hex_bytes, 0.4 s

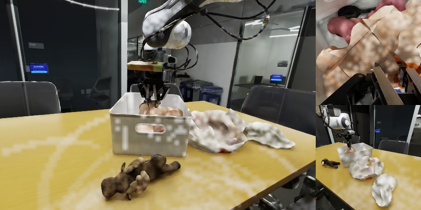R -11 179 654, 1 100 0, -91 1 41, 30. Camera 334, 1 26 97, 100 -6 0

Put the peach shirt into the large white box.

800800800800800800FFE
